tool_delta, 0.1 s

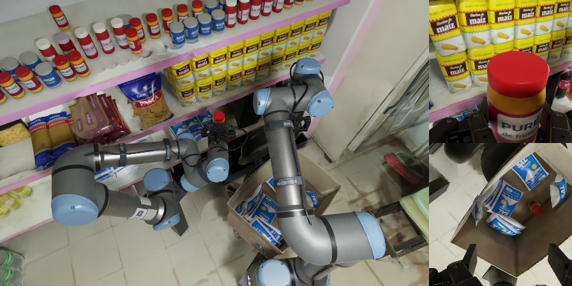R 283 870 551, -2 98 -20, 99 -1 -13, 76. L 17 907 639, 2 38 93, 100 0 -2, 52. Camera 1634, 0 86 51, 100 0 0

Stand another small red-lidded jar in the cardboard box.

R506429470505489519499 L473568485482500507461
